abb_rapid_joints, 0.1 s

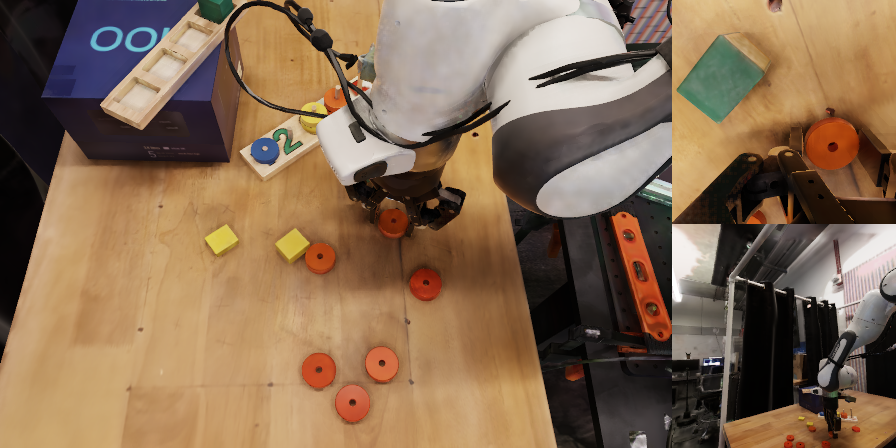R joints 4 8 1 -140 0 148 -68, 484 42 11, 0 0 -100, -96 30 0, 40. Camera 530 328 552, 4 -45 -89, -100 -9 0
MoveAbsJ [4.0,7.8,0.8,-140.3,0.3,148.1,-68.3], vmax, fine, tool0;
g_MoveTo 40.0;

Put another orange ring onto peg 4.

MoveAbsJ [4.0,7.2,0.8,-140.6,0.3,147.8,-68.3], vmax, fine, tool0;
g_MoveTo 0.3;
